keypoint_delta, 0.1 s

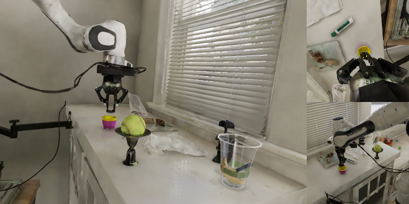R -163 160 847, 1 100 0, -97 1 -22, 24. Camera 241, 1 13 99, 100 -9 0

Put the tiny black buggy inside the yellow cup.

R499510498476500493522500504
